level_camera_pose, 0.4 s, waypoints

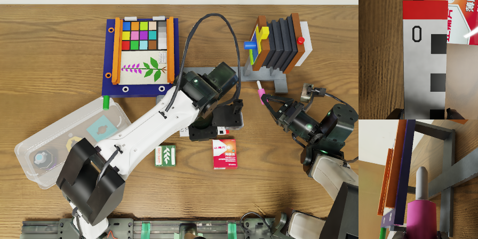R 236 730 309, -70 18 69, 32 94 8, 16. L 71 755 233, 19 98 -1, 7 -2 -100, 22. Camera 890, 1 94 33, 100 -1 0
R559683327430518569532594508016 L518689308519598499507498400022

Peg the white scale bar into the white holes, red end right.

R559683327430518569532594508001 L486670331525597502502501400009
